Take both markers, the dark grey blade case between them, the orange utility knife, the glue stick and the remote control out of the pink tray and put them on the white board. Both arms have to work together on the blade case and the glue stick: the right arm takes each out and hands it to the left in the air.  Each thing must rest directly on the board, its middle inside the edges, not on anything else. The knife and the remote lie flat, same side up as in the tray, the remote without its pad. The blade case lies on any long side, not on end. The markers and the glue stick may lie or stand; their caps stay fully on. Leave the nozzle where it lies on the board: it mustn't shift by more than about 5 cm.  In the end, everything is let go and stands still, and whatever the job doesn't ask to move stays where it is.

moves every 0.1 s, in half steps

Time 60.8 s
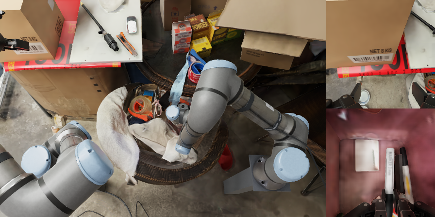C566 R534852373529595508591475467016 L367678391501588548600500498088

R492488493
R494492496
R496494498
R496494498
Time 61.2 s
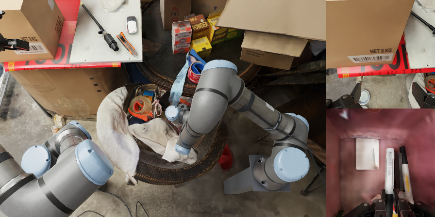C566 R534852372529595508591475467016 L367678391501588548600500498088

R496496500
R498496500
hold
hold
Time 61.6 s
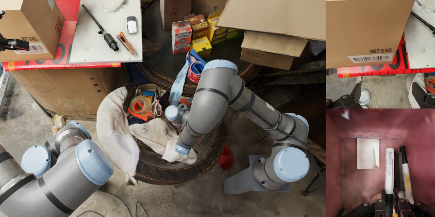C566 R533851372528596508591476467016 L367678391501588548600500498088

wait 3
R496468494496492498490
R496396478490472493490
R501328460483454491490
R505312454481450491490
R509348461484460493490
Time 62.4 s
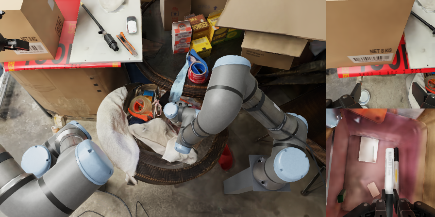C566 R533835369530595507594471482016 L367678391501588548600500498088

R510400473490472495490
R507446484494484498490
R505474492496492498490
R502488496
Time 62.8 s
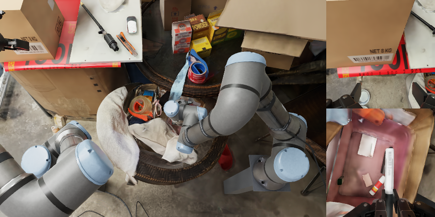C566 R534826366531595507595469491016 L367678391501588548600500498088

R500496498
hold
hold
hold
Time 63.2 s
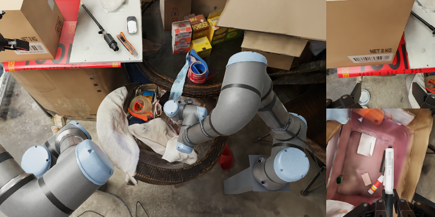C566 R534825366532595506595469492016 L367678391501588548600500498088

R486492505502498504490
R453468515499488508490
R406426529499474516490
R351372543500456526490
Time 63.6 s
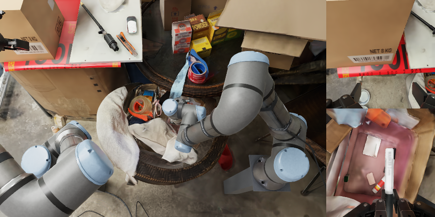C566 R529821367528596507596472497016 L367678391501588548600500498088

R305312556502440534490
R338336547502450528490
R322290551506440532490
R371338537504456524490
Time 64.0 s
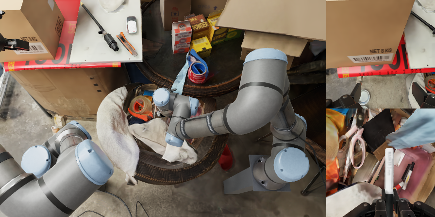C566 R508801374513598513597484519016 L367678391501588548600500498088

R353286542508444529490
R345234543514434533490
R375276533512446527490
R377234531516438531490
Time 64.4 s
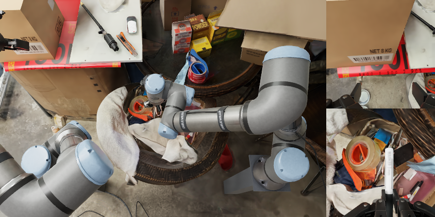C566 R490774378497598518591495542016 L367678391501588548600500498088

R416302522512456523490
R418270520516450523490
R429258517518450523490
R447306512517460519490
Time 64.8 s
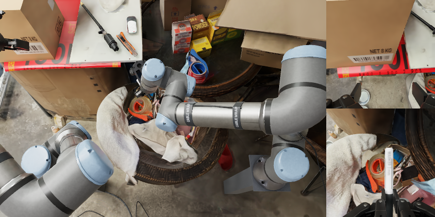C566 R480747381483596522580501559016 L367678391501588548600500498088

R457314509517464517490
R472354506513472513490
R482398505509480509490
R490436503506488506490
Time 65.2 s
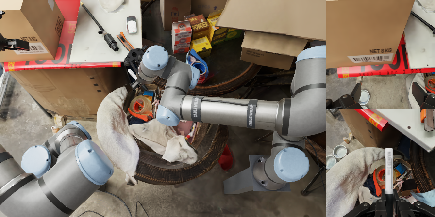C566 R475728382475594524572501569016 L367678391501588548600500498088

R496466502504494502490
R498484500
R500492500
hold
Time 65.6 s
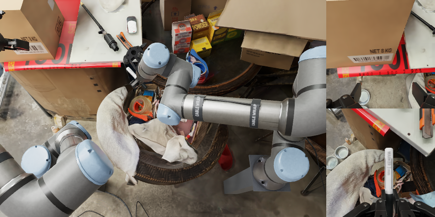C566 R475725382474593525571501571016 L367678391501588548600500498088

hold
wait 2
R494498506500498500490
R475492516504494498490
R448484532508486497490
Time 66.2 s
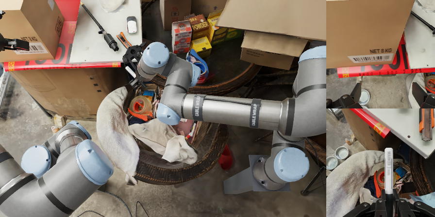C566 R474724382473593525570501572016 L367678391501588548600500498088

R418478554513476493490
R388470574519466487490
R365466593523458484490
R348464609528450480490
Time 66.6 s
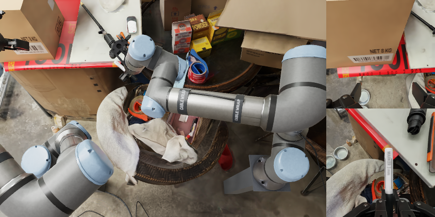C566 R462720390473592529560492580016 L367678391501588548600500498088

R339468619532446478490
R339472627534442476490
R347480627534442474490
R359490626534442472490
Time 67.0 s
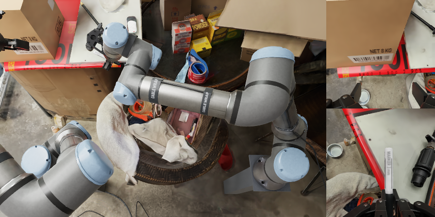C566 R442715405474590535538476589016 L367678391501588548600500498088

R375498619532446472490
R394506609528450472490
R415512594524456474490
R436514576520464477490
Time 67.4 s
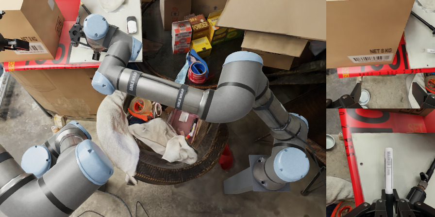C566 R428714418476588541515462591016 L367678391501588548600500498088

R456514557515474483490
R473512536509484489490
R486512521504490494490
R493510512502494496490
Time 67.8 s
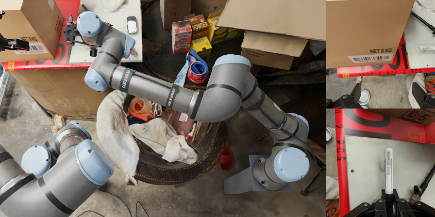C566 R424715423477587543505457590016 L367678391501588548600500498088

R497510508
R498508504
R500508504
R500508502
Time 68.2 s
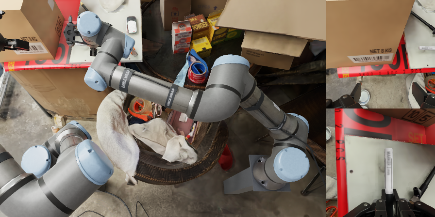C566 R424716424477587543504456590016 L367678391501588548600500498088

R500506502
hold
hold
hold
